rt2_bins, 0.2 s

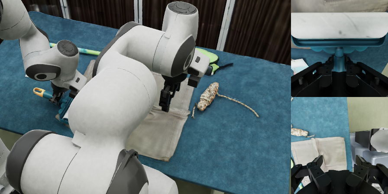R 320 -250 303, -5 1 -100, -100 2 5, 85. L 344 226 35, -3 31 -95, -100 -6 1, 25. Camera -307 -431 1131, 57 24 -78, 39 -92 0

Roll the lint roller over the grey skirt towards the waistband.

0 128 128 128 128 128 128 0 127 144 126 128 128 128 255
